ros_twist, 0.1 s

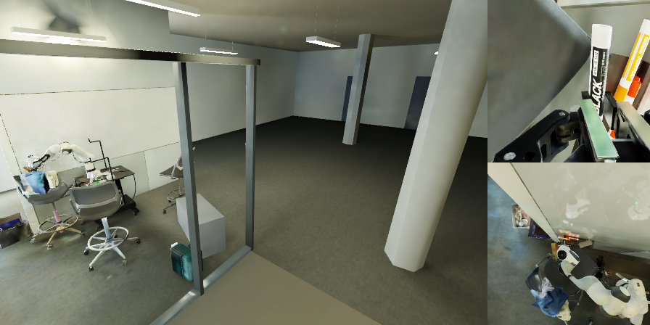R 647 -234 190, 1 -25 -97, 31 -92 24, 15. Camera 822 4220 1611, -68 -65 -35, -69 72 0

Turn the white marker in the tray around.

twist: {linear: {x: 0.000, y: -0.001, z: -0.007}, angular: {x: -0.05, y: 0.51, z: 1.68}}
gripper: {position: 0.000}
